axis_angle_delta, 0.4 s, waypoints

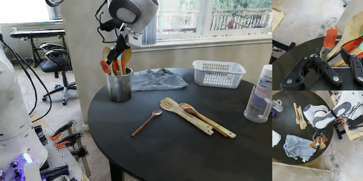R 465 122 239, -17 62 -77, 91 39 12, 53. Camera 10 -572 495, 59 67 -46, 74 -67 -2

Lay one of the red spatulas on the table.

position: -0.6 5.0 -4.3; rotation: 0.25 0.32 -0.91 8.4; gripper: 5.4
